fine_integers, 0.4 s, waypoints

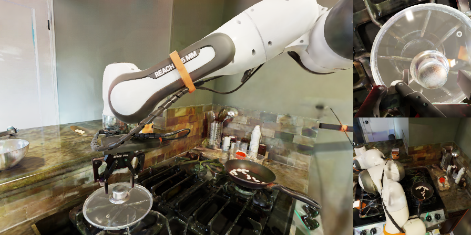R 617 225 114, -3 0 -100, 34 94 -1, 70. Camera 215 494 425, 61 -77 -19, -77 -63 8
61666,22514,11439,-5398,-30679,25,6985

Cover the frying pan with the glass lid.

61714,22286,10911,-5473,-30883,-52,6981
